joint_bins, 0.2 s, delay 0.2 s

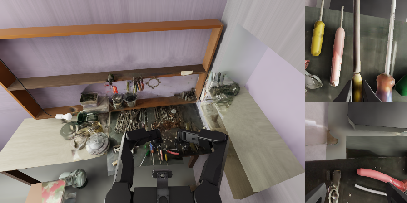R joints -86 32 116 -85 62 42 -72, 424 -204 114, -37 -3 -93, -9 100 0, 70. L joints 79 1 -115 56 -34 -56 58, 446 -5 67, -40 -9 -91, -21 98 -1, 12. Camera -122 54 1273, 69 -2 -72, -2 -100 1

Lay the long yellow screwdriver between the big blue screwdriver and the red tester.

128 128 128 128 128 128 128 179 119 128 138 123 105 129 138 0
